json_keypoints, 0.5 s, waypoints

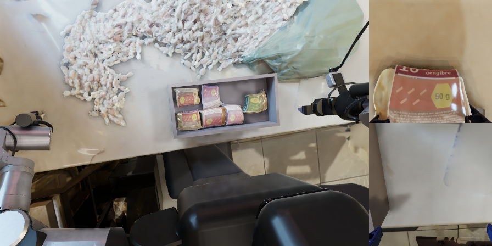R 203 -377 153, 0 0 -100, -3 -100 0, 102. L 265 641 19, 4 40 -91, 100 -9 0, 62. Camera 314 152 914, -13 -8 -99, -14 -99 9
{"right": {"points": [202.5, -376.9, 272.5, 204.6, -315.8, 152.5, 200.7, -437.9, 152.5]}, "left": {"points": [259.9, 592.8, 128.8, 305.6, 637.5, 19.3, 223.9, 645.2, 19.1]}}

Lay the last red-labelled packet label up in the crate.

{"right": {"points": [202.5, -376.9, 272.5, 204.6, -315.4, 152.5, 200.7, -438.3, 152.5]}, "left": {"points": [260.6, 572.5, 190.4, 286.0, 619.1, 80.8, 245.2, 623.0, 80.7]}}
